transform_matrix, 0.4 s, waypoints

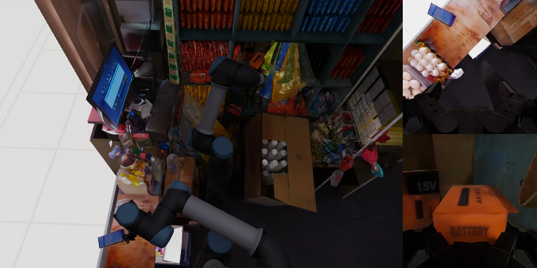R -223 -993 449, -51 -86 -10, -86 51 0, 72. L 337 237 658, 2 -1 -100, -65 -76 -1, 85. Camera 77 434 1805, 3 -51 -86, -100 -7 0
right matrix: -0.051 -0.861 -0.506 -0.223 -0.092 0.508 -0.856 -0.993 0.994 0.003 -0.105 0.449; gripper: 0.072
left matrix: 0.758 -0.652 0.022 0.337 -0.652 -0.758 -0.008 0.237 0.023 -0.008 -1.000 0.658; gripper: 0.085

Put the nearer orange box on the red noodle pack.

right matrix: -0.041 -0.862 -0.506 -0.212 -0.074 0.507 -0.858 -0.985 0.996 0.002 -0.085 0.457; gripper: 0.033
left matrix: 0.758 -0.652 0.022 0.337 -0.652 -0.758 -0.008 0.237 0.022 -0.008 -1.000 0.658
